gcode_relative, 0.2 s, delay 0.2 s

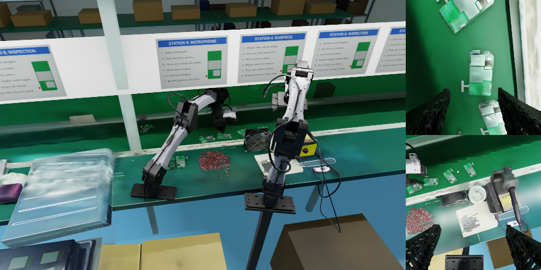R 277 -301 303, 47 0 -88, -2 -100 -1, 94. L 471 -27 33, 7 -25 -97, -100 -8 -5, 68. Camera -668 -41 902, 77 9 -63, 11 -99 0

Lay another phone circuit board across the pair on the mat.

T2 G91 G1 X-1.9 Y1.2 Z-9.1 A0.4 B0.9 C0.0 S68.6
